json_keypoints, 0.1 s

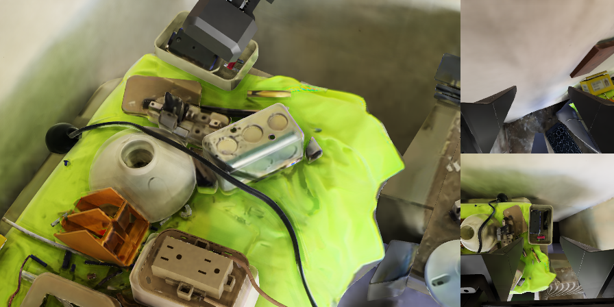R 476 -364 100, 35 12 -93, 34 -94 1, 61. L 347 405 292, 78 2 -62, 1 -100 -2, 86. Camera 9 51 806, 40 -35 -84, -68 -74 -2
{"right": {"points": [433.6, -378.8, 211.1, 462.5, -326.0, 99.7, 489.9, -402.5, 100.1]}, "left": {"points": [253.3, 403.0, 366.8, 347.5, 352.3, 290.8, 346.5, 458.2, 292.9]}}

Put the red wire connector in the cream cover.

{"done": true}
